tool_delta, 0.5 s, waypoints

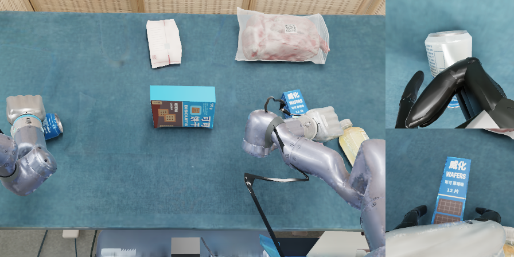R 315 810 440, -19 86 46, 92 0 39, 87, tips -7 78 135, -17 148 141, -25 76 98, -38 82 79, -53 78 68. L -377 810 421, 0 100 0, -29 0 96, 88, tips 5 75 136, 17 150 140, 25 80 93, 39 85 77, 54 82 65. Camera 854, 2 89 46, 100 -2 0

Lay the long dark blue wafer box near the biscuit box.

R497498505500499499507t500500500i500500500 L500505501499500501506t500501500i500499500
